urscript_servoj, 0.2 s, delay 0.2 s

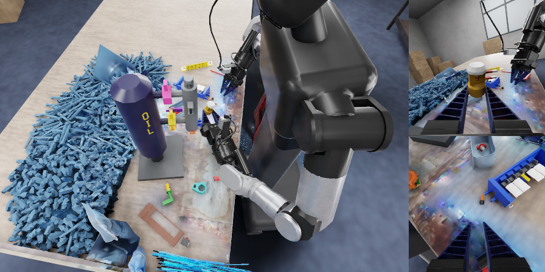R joints 48 -79 17 -120 -32 -5 -76, 145 -324 27, 54 38 -75, 46 -88 -12, 26. L joints -7 30 -52 -96 -24 -31 67, 234 -113 151, 27 -95 12, -92 -30 -25, 34. Camera 278 469 887, -3 -53 -85, -100 5 0
servoj([0.8409, -1.3716, 0.2949, -2.0962, -0.5640, -0.0823, -1.3184]) # right
rq_move(191) # right
servoj([-0.1172, 0.5205, -0.9011, -1.6757, -0.4125, -0.5412, 1.1777]) # left
rq_move(170) # left

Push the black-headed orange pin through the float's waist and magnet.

servoj([0.9322, -1.1012, 0.1927, -2.0981, -0.4677, -0.1039, -1.4356]) # right
rq_move(194) # right
rq_move(255) # left
